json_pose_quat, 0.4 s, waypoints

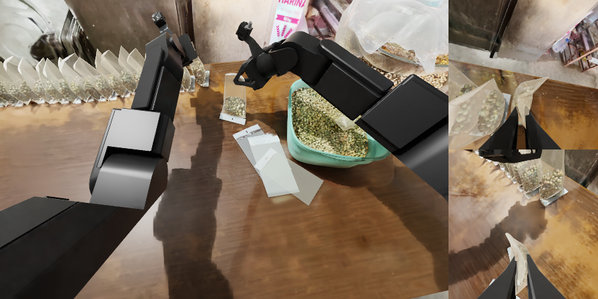R 657 -19 135, 31 63 -72, 83 -54 -12, 10. L 785 140 114, 76 -15 -64, 17 -90 41, 7. Base. Camera 218 26 517, 50 -1 -87, -1 -100 1
{"right": {"position": [0.657, -0.019, 0.135], "rotation": [0.226, -0.824, -0.423, -0.301], "gripper": 0.010}, "left": {"position": [0.785, 0.140, 0.114], "rotation": [0.156, 0.889, 0.166, 0.397], "gripper": 0.007}, "base": [0.000, 0.000, 0.000]}

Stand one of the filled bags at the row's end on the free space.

{"right": {"gripper": 0.006}, "left": {"position": [0.785, 0.141, 0.123], "rotation": [0.153, 0.892, 0.171, 0.391], "gripper": 0.002}}
